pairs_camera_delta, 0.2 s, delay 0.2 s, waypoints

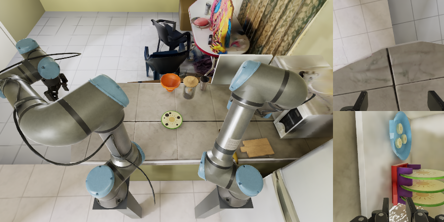R 644 -82 1121, 85 22 48, 52 -51 -69, 26. L -549 -79 966, -1 57 82, 16 -81 56, 79. Camera 997, 1 -57 -82

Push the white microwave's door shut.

R: position x=+1 y=-48 z=+13 rotation rx=+2.5 ry=-6.4 rz=+1.6 grip=+1 | L: position x=-1 y=-1 z=+0 grip=+1
